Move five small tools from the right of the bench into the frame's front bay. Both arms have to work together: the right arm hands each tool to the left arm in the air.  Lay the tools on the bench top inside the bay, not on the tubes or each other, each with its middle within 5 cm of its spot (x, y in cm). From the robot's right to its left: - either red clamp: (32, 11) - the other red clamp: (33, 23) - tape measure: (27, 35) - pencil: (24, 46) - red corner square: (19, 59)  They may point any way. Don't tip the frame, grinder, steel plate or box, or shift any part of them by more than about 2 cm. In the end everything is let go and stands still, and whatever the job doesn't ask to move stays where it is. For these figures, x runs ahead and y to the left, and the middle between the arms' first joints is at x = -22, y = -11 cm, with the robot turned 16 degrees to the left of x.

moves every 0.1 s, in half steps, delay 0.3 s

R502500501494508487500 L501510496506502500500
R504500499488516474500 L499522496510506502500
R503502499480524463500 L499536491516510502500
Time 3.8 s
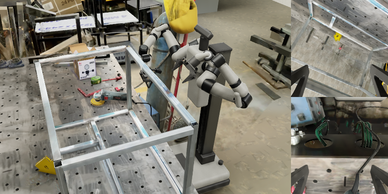C534 R498776698500600500535500406089e531702773 L540702599426562474558540430090e635734591

R506504496473526456500 L502544490518510502500
R499506496470530455500 L501550485522510504495e514544526
R498506493469530457500 L501554485525512503495e512544526
R498508493468532460500 L500552489524512504495
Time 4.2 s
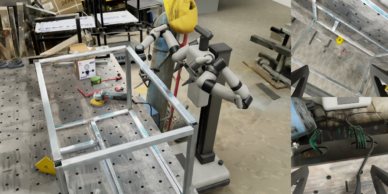C534 R497776698521597485517482403089e530704773 L540707597424563485554549431090e637738594

R500508494467534462500e505536508 L501546492523512506500
R501508496464534464500 L498552489525510503500
R499506497462536465500 L497548490525510503500
R501508498460538469500 L494548493525510503500
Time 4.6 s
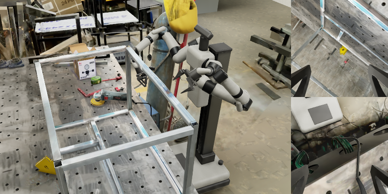C534 R496778697540581458486460409089e530709774 L540718594422562502547562438083e640745598

R500508500462540471500 L493546495525510503500e492530510
R497508501460542475500 L492544499525510503494e486532508
R493506502459544479500e543546522 L491538497522508504494
R466498500475542493500e538534518 L487534500523508502495
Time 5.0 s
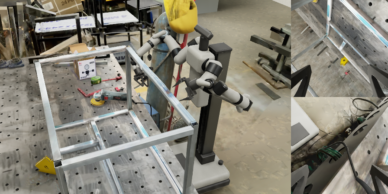C534 R496780696540557428454445430089e535718777 L539728592421559519543574448083e641749601

R439490497495536509500 L484536503525508503500
R411458487512528515500 L482534508523508500500
R414464492526522505500 L479534510523506500500e484520498
R433476497526524493500 L475532510526506499500e481522499
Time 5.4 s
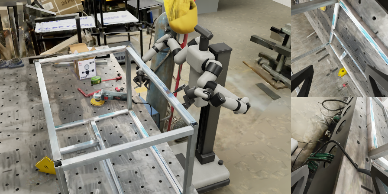C534 R490782697519542411433440457089e543726781 L536736592422552533539583460075e640754603

R443478498521526489500 L474528512525504501500
R454482498512530483500 L472524513524502498494
R459486502511534481500 L469522516527504497494
R466484500506536479495 L465520519525504496495
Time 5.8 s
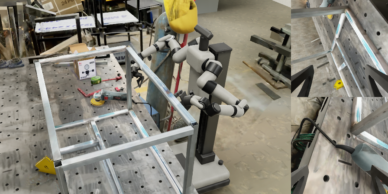C534 R474777697503557418424448461089e545728782 L532744594424546546539589475075e637756602

R470484500502538477495 L462518522525502494500
R474488501498540476500 L462516529526502493500
R472484500496540477500 L463514531524502492500
R474486501492542476500 L462510535524504494500e481500487
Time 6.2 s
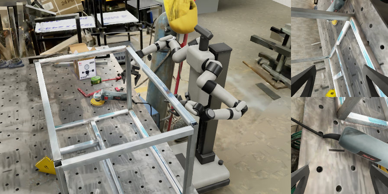C534 R467776698492563423408465480085e546730782 L525749597426538555541591494068e635757600

R477486500487544476500 L462510535524502492500e480500484
R479488499484546475500 L463508538523502489494
R481488499482548474500 L465506538523502489494
R480490501480546478495 L464506540523502489495
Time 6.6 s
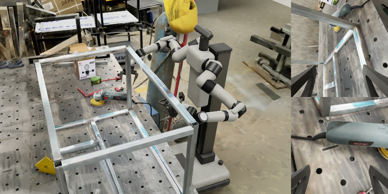C534 R462774698480562424402483512085e547731782 L518753603428531562548587511068e632757598

R478490501477546481495 L467502539523502489500
R475492504476546483500 L470500540521504489500
R475492504476544485500e501516496 L470500540522504487500
R465494508478546485500e494510493 L472500541522504487500
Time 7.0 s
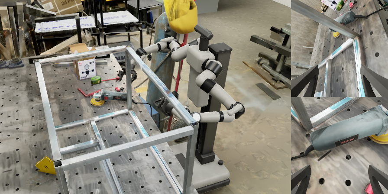C534 R458772699464556426411503546080e548734781 L511756610431527567556579525060e629756595

R457500514480546486500 L476500538520504486500
R458496515490534475500 L478500537519504488500e477478477
R464490512500520464500 L478500537519504488500e476480478
R469482510512508466500 L481502536518504485500
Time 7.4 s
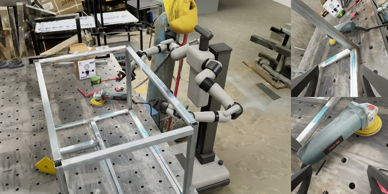C534 R453774700448551432432522570080e546736780 L505758618435523573564568536060e625754591

R472476507515504471500 L481500534518504485500
R474476507517502472500 L483500534520504486500
R473476503516500474500 L485502535521504484500
R476478502518498475500 L485504535521504482500
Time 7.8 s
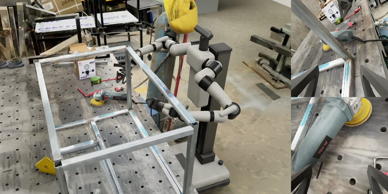C534 R449776703458568440447535577080e536730776 L501760625440519578572555542060e620752588

R477484504520496473500 L487504536521504482500
R478488509524496475500e440460436 L490504539523506483500
R479488510526494475500e443450430 L492506540523508483500
R481486523533494485500 L492508540523508483500e477508504
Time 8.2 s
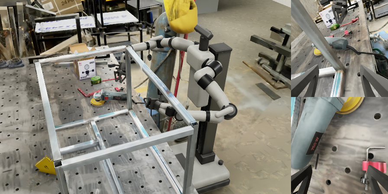C534 R446775706477584451454535582080e525724766 L498761633444514582579538548060e616753588

R481488529536494494500 L491508542523508483500e477508504
R497510533540494502500 L491508543521506482500
R503524537542496507500e496466488 L490506545523506483500
R506528525535494498500e488466474 L490504545523506485500
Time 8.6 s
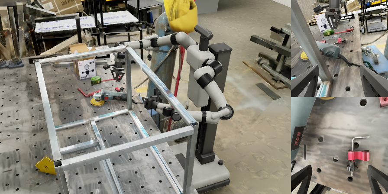C534 R442775712489596472455520587080e516718755 L497764641449506586585518549060e612757590

R491506514522494491500 L490504545518506485500
R485504501508496495500 L489500541512506491500
R495528485 L485496535508504496500
R501526492e498492493 L489498517
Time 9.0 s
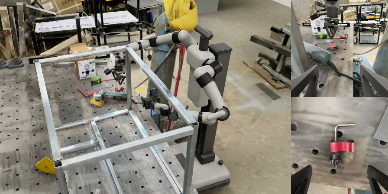C534 R444781719493600497452499588080e513715750 L495767651453499588588500547060e608760593

R502514501e501486496 L498498506
R496494501 L500498500
R489486496
R492494497
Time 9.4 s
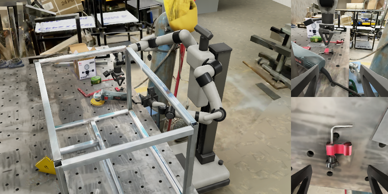C534 R445786717496600498450500587080e512715746 L493766655454496589589497546060e605763596

R494498498
R496498499
R498496499
hold
